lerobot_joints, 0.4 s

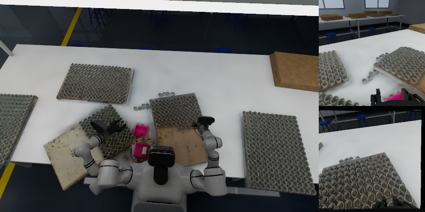R joints 13 120 -78 -130 -161 -97 191, 401 -227 186, 67 11 -73, 1 -99 -14, 18. L joints 6 -114 42 114 104 94 -134, 345 289 222, 74 -42 -53, -50 -87 0, 51. Camera -111 2 1315, 49 3 -87, 6 -100 0
{"right_j1.pos": 13.4, "right_j2.pos": 120.3, "right_j3.pos": -78.2, "right_j4.pos": -129.7, "right_j5.pos": -160.5, "right_j6.pos": -96.9, "right_j7.pos": 191.3, "right_grip.pos": 28, "left_j1.pos": 5.6, "left_j2.pos": -114.4, "left_j3.pos": 41.9, "left_j4.pos": 114.3, "left_j5.pos": 104.5, "left_j6.pos": 94.2, "left_j7.pos": -133.8, "left_grip.pos": 77}

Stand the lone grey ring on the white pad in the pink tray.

{"right_j1.pos": 35.8, "right_j2.pos": 117.1, "right_j3.pos": -82.1, "right_j4.pos": -115.1, "right_j5.pos": -164.0, "right_j6.pos": -114.7, "right_j7.pos": 210.3, "right_grip.pos": 27, "left_j1.pos": 13.1, "left_j2.pos": -112.9, "left_j3.pos": 43.6, "left_j4.pos": 111.2, "left_j5.pos": 93.5, "left_j6.pos": 96.6, "left_j7.pos": -124.5, "left_grip.pos": 76}
